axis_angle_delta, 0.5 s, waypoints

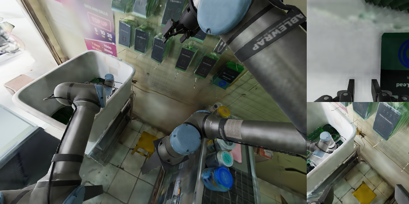R 370 -353 435, 48 3 -88, 2 -100 -2, 88. L 717 -89 -362, -1 0 -100, 68 -73 0, 28. Camera -59 -40 663, 49 -36 -80, -37 -91 19

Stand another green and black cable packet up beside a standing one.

left position: 0.4 -0.8 -0.1; rotation: 0.04 1.00 -0.01 0.2; gripper: 2.8
